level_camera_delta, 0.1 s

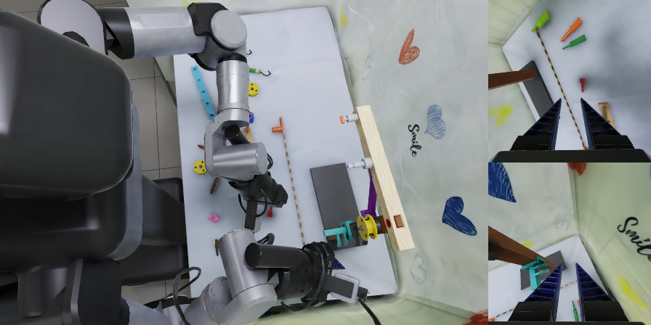R 208 718 -53, 77 63 -7, -21 16 -96, 28. L 80 872 123, 35 90 -25, -89 40 22, 40. Camera 970, 0 96 27, 100 0 0

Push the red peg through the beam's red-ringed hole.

R500500500500500500501 L497516492507496505501
